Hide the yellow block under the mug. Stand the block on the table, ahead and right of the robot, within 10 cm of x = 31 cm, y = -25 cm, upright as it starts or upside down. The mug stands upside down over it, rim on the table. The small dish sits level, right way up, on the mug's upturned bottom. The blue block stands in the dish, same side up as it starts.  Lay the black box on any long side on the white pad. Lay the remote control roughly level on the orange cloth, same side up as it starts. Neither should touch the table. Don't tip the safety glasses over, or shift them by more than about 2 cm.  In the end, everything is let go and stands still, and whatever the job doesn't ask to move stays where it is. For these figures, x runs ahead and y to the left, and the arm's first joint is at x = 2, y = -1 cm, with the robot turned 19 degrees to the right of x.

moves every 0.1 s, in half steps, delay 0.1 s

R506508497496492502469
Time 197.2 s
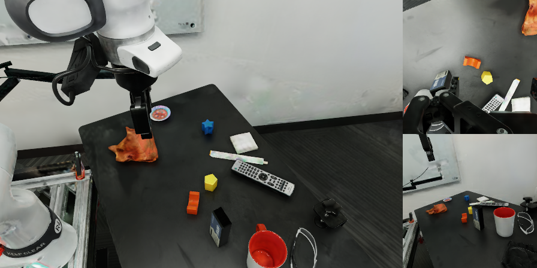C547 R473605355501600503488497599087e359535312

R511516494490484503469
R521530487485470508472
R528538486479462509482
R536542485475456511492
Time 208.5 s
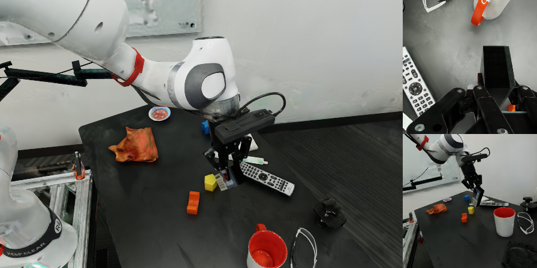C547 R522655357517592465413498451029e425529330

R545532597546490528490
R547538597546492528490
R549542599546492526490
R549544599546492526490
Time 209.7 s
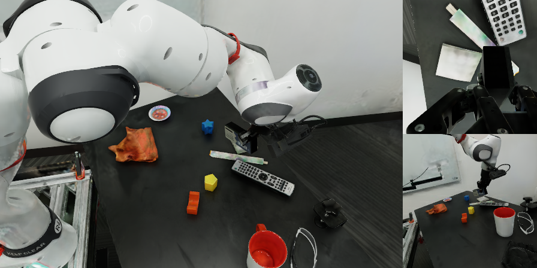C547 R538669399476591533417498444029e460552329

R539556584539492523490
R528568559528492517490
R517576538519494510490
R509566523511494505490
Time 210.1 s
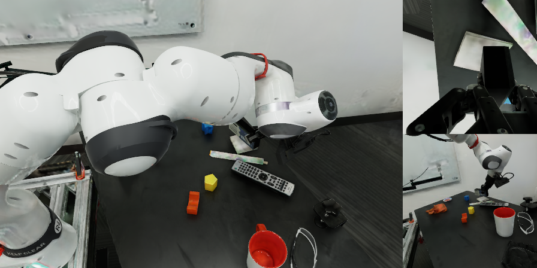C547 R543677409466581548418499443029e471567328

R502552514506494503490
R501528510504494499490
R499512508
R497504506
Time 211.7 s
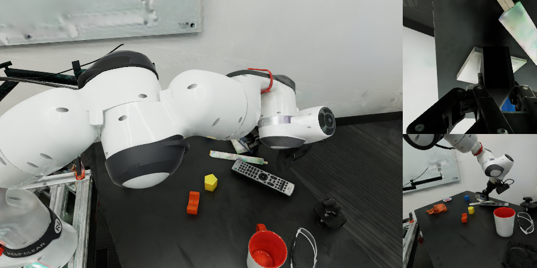C547 R543685412463579550420500441029e474575329

hold
hold
R500498500500502500524
R500498500500502500524
R500498500500502500524
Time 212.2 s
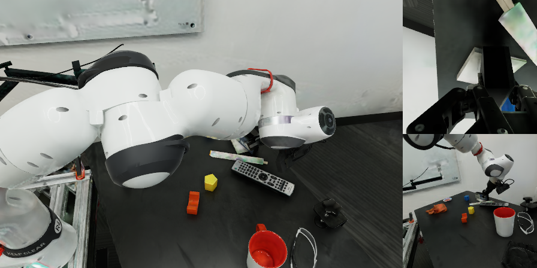C547 R543685412463579550419500441033e474575329

R500498500500500500517
R500474500500500500508
R502450498
R503414494
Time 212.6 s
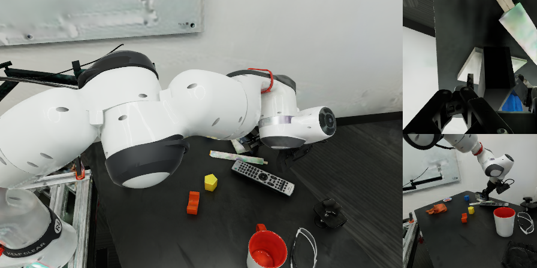C547 R544684412464579550419500441053e474575329

R503388490
R505406461491492495518
R509436432484484488518
R512484406478476483515
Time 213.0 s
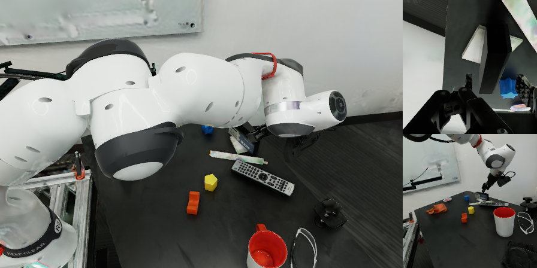C547 R546671410464580549421502439061e472570329

R514522389475470477506
R513542385473466477500
R511550384473464475500
R512548388473464475500
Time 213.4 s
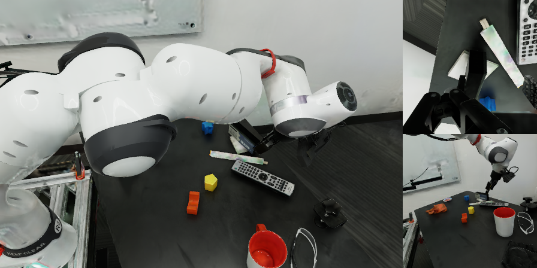C547 R550673396468588535431503428071e470566328

R512542392474464473500
R511534410477470475500
R507526427481474478500
R500514454486482486500
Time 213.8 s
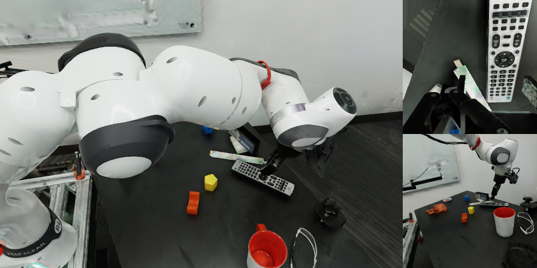C547 R553679381473594520443501418071e470566327

R495506474491488489500
R494502487495494493500
R493500491495496495500
R493502491495496495500
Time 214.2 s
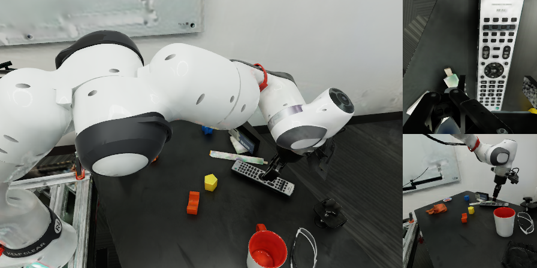C547 R554680377475596516447500415071e469564327

R495502491495496495500
R495502493498498496500
R495500495
R498500496
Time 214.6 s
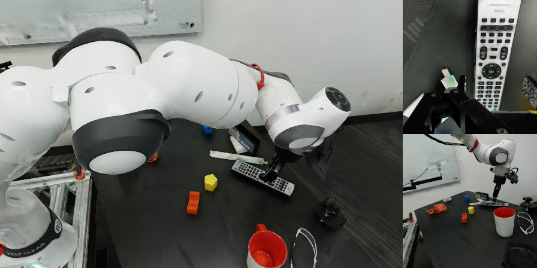C547 R553681376477596514449500414071e469563327

hold
hold
hold
hold
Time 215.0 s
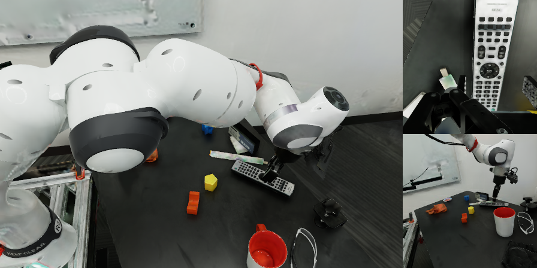C547 R553681376477596513449500414071e468562327

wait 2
R501500504
R501500506
R497516506
R491532509
R487550512
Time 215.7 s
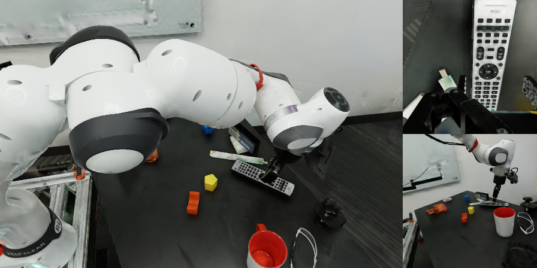C547 R552681376477596513448500414071e468563326

R487562512
R490564513
R492560513
R497542510
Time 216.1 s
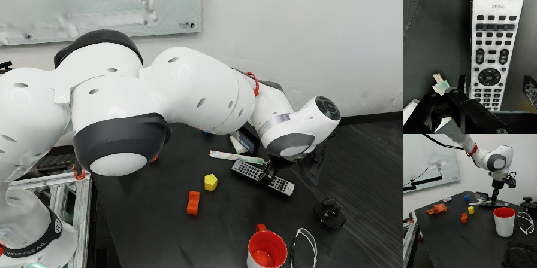C547 R550688376477596514449500414071e469564327

R501526510
R505514507
R505508507
R505506507498500498460
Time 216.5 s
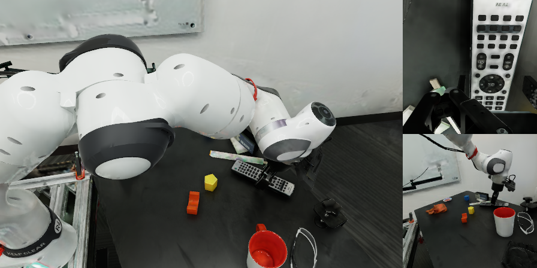C547 R549692377477596514449500414071e470566327

R505506505498500498460
R504506503498502500460
R506504499498502500460
R506502497500502500460
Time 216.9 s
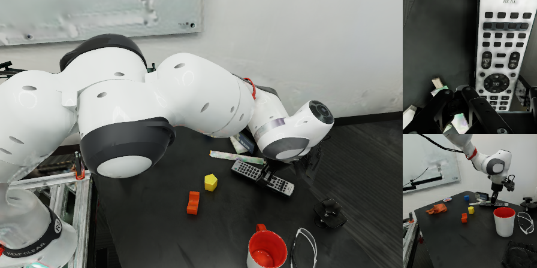C547 R549692378478597514449500414050e470566327

R505502495500500500460
R503502496500500500460
R501502496
R500486498
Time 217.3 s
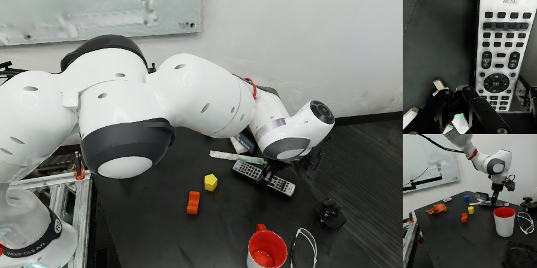C547 R550692378478597514449500414050e470566327

R500470498
R498446498
R496422499
R490414499
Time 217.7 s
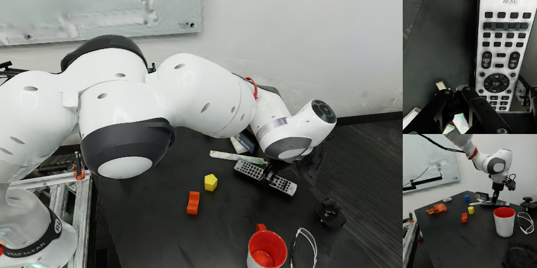C547 R551691378479597514448501414050e470566327

R486412500
R480430503
R478450503
R476466503
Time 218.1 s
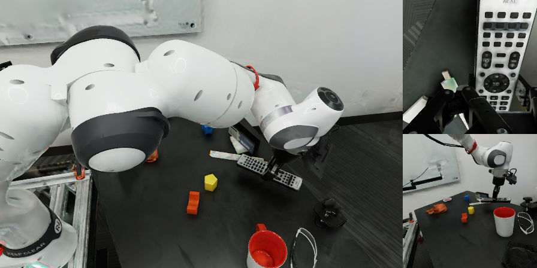C547 R553682377480597512449500414050e468563327

R476476503503500506490
R476478503503500506490
R478478503
R484480500
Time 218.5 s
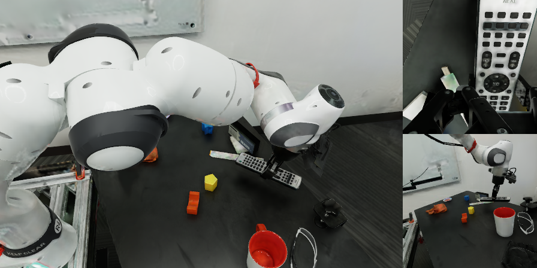C547 R552681378478597513449500414050e468562327

R488486498
R492494497
hold
R500504500
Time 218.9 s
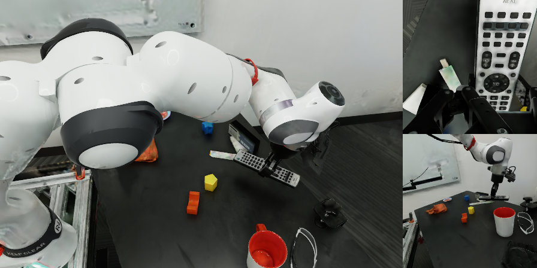C547 R550678377477596513449500414050e466560326

R502504502
R504504503
R506502503
R506502503
R506502503
R506502503
R506502503
R506502503
R483502510500502498490
R458500518500504498490
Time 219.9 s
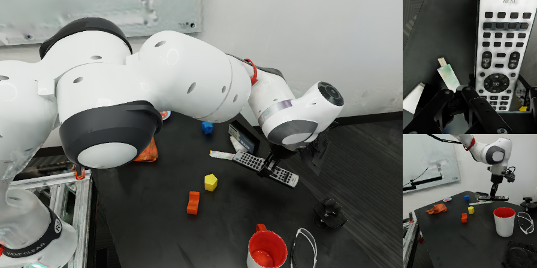C547 R549678377477596513449500414050e466559326

R417498529500508500490
R379492534498512500490
R355484535496514501490
R343480530494514499490
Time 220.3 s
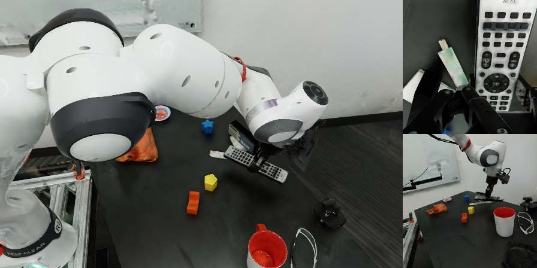C547 R540680384477596516447502415050e463555327

R338478525494516497490
R338478523494516497490
R337478521494516497490
R341478520494516497490
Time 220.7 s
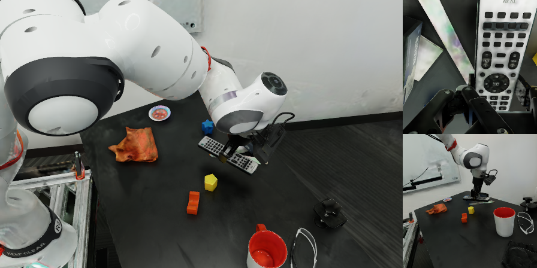C547 R518678392477596518442501418050e453545328

R344480522493518495490
R348480524493518495490
R350480523493516495490
R352480525493516495490
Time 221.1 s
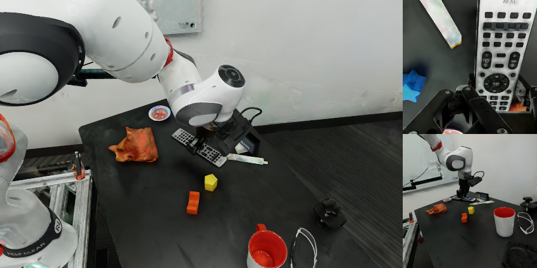C547 R495677399477595519437501422050e441536331

R356480525493516495490
R358482526493516493490
R362484526493516493490
R364484528493516493490
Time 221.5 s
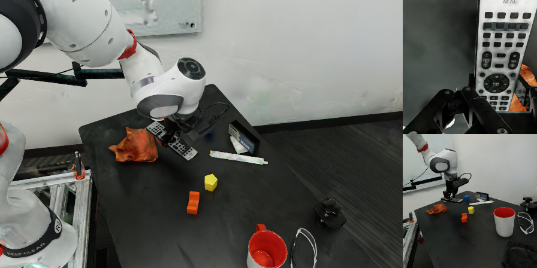C547 R473676405478595520432499427050e429531334

R367486529493516493490
R369486531495514493490
R386500527495514493490
R404514522497512492490
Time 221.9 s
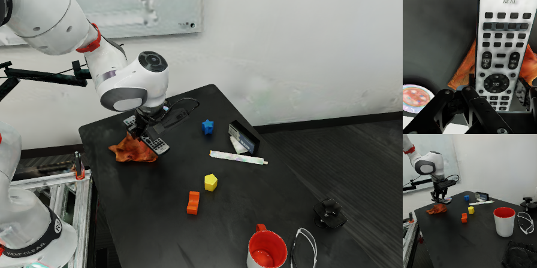C547 R451676411479596520428498431050e417528337

R443536511497508492490
R473552508498506496490
R491552507
R497550510
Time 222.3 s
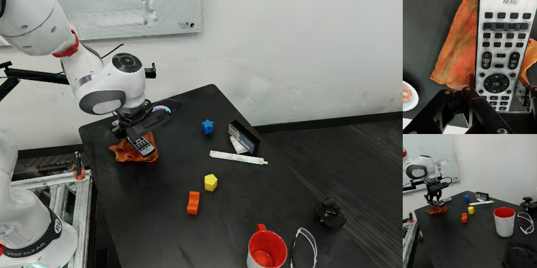C547 R442680412484597519426500433050e415528339

R500536514
R498522516
R498508518
R499500522
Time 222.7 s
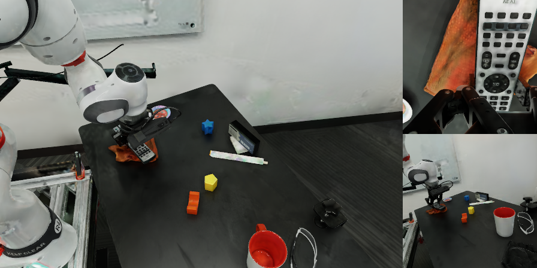C547 R442685411482597519425499434050e423530341

R501498522
R500498518
R501500510
R501502504
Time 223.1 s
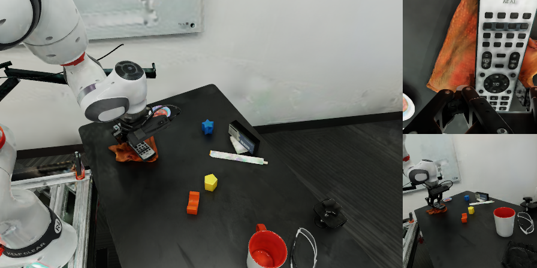C547 R441685413483597519425499434050e424531342

hold
hold
hold
hold
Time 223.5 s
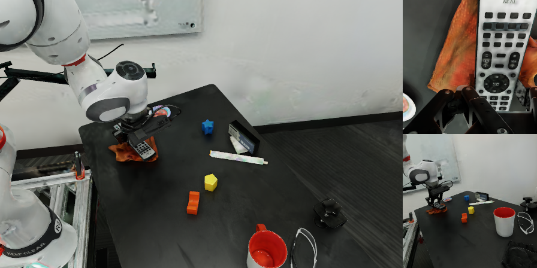C547 R442685414482597519425499434050e424531342

hold
hold
hold
R500498500500500500524
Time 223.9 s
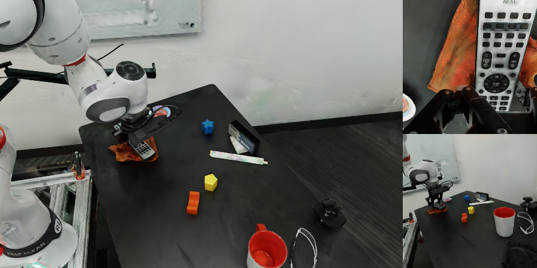C547 R442685414482597519425499434050e424531342

R500498500500500500524
R500498500500500500524
R500500498500500500517
R500474498500500500508
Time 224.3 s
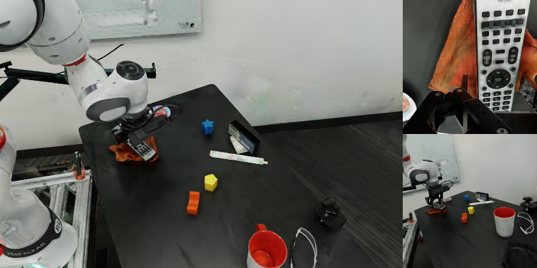C547 R442685414482597519425499434069e424531342

R500448498
R514422486496504499491
R533404472491508495491
R572426446485518492494
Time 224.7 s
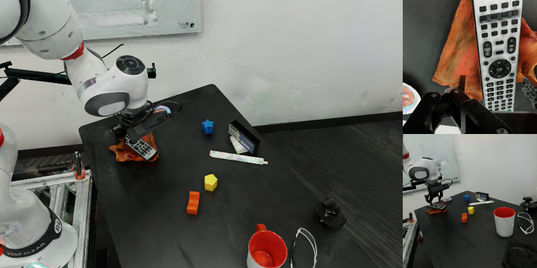C547 R442680415482596519423498436068e419529340

R599456427478526489500
R618486412472534489500
R623506409471538492500
R624514413471540496500
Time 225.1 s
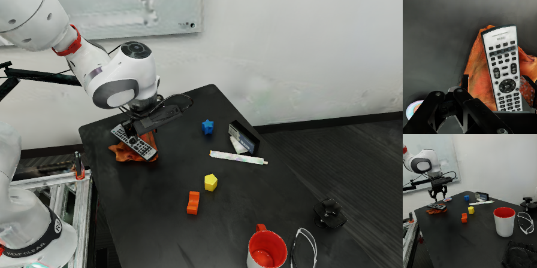C547 R457673406492599511416499446065e411526336

R623516422473542497500
R622518428473542497500
R622520430473542497500
R624522430473542497500
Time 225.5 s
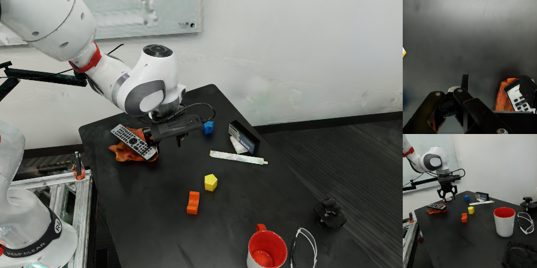C547 R477674393499600498406498465065e420528334

R624522430473542497500
R622522432473542497500
R621524436473540495500
R600522449477534497500
